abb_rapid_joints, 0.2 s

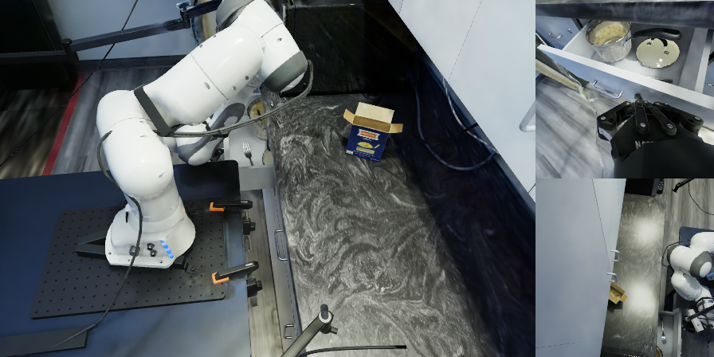R joints 19 61 44 -146 -147 108 -19, 144 416 -84, 54 43 -73, 42 -88 -21, 0. Camera 189 -567 869, 8 66 -75, 99 -13 0
MoveAbsJ [19.1,61.0,44.1,-146.3,-147.5,107.6,-18.6], vmax, fine, tool0;
g_MoveTo 0.0;

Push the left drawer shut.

MoveAbsJ [18.3,58.5,40.7,-144.0,-149.4,110.4,-19.4], vmax, fine, tool0;
